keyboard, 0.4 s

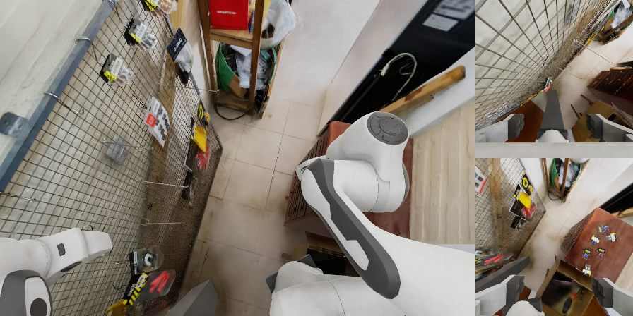R 249 670 194, -2 100 2, 96 2 26, 78. L -361 617 -44, 3 100 -4, 88 -1 47, 78. Camera 1108, 0 95 32, 100 0 0

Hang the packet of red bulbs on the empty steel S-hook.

R> d44 f20 w6 e3
